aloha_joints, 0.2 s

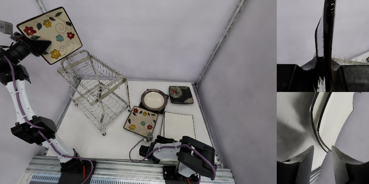R joints 69 89 29 -48 59 18, 171 -259 45, 75 -45 -48, 43 -22 88, 36. L joints 34 105 127 13 60 -33, 444 426 570, 85 -47 25, -49 -87 3, 13. Camera -99 -57 874, 64 3 -77, 6 -100 1
[0.600, 1.831, 2.224, 0.224, 1.050, -0.578, 0.14, 1.206, 1.545, 0.500, -0.835, 1.034, 0.316, 0.40]

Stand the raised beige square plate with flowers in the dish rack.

[0.544, 1.880, 2.309, 0.069, 1.038, -0.454, 0.00, 1.180, 1.522, 0.485, -0.800, 1.039, 0.264, 0.40]
